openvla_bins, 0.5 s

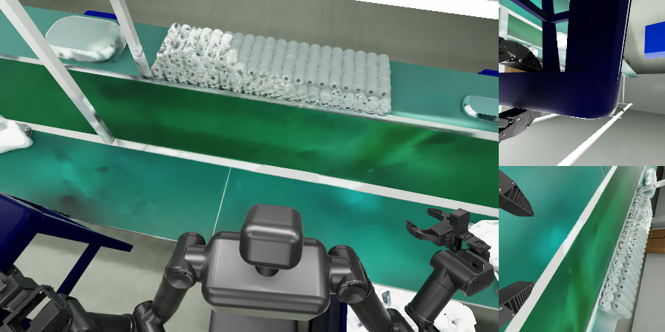R 611 180 1070, -34 -37 86, 90 -38 19, 94. L -652 238 725, -79 -54 28, -1 -46 -89, 52. Camera 1244, 2 -47 -88

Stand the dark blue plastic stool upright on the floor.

128 128 128 128 128 128 255 109 216 159 127 115 96 25
